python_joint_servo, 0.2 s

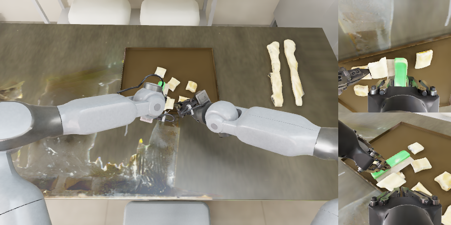R joints 45 50 -96 101 112 -16 16, 603 -27 43, 54 45 -71, 63 -77 -1, 7. L joints 135 66 -89 -91 40 -18 48, 635 50 54, 56 -6 -83, 22 97 8, 30. Camera 143 9 843, 47 -1 -88, 0 -100 1
right.servo_j([0.787, 0.875, -1.683, 1.770, 1.949, -0.282, 0.284])
right.gripper.move(0.007)
left.servo_j([2.363, 1.159, -1.554, -1.595, 0.697, -0.322, 0.844])
left.gripper.move(0.030)

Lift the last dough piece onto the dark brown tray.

right.servo_j([0.741, 1.012, -1.642, 1.607, 1.991, -0.294, 0.269])
right.gripper.move(0.008)
left.servo_j([2.375, 1.135, -1.537, -1.469, 0.760, -0.406, 0.721])
left.gripper.move(0.000)
